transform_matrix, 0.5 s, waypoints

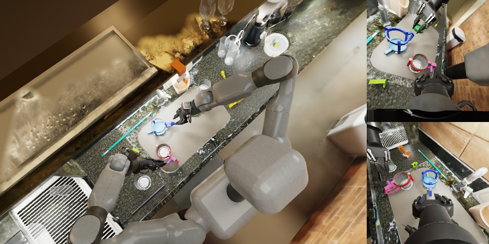R 445 -47 99, 23 45 -86, 89 -45 1, 34. L 290 148 105, -29 -60 -75, -83 -23 51, 22. Camera 132 133 1272, 23 -18 -96, -62 -79 0
right matrix: 0.382 0.894 0.234 0.445 0.773 -0.448 0.450 -0.047 0.507 0.009 -0.862 0.099; gripper: 0.034
left matrix: 0.471 -0.832 -0.293 0.290 -0.770 -0.226 -0.596 0.148 0.429 0.507 -0.747 0.105; gripper: 0.022

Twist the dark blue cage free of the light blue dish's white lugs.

right matrix: 0.383 0.894 0.234 0.461 0.774 -0.449 0.448 -0.017 0.505 0.009 -0.863 0.038
left matrix: 0.471 -0.832 -0.293 0.290 -0.770 -0.227 -0.596 0.148 0.429 0.507 -0.748 0.105
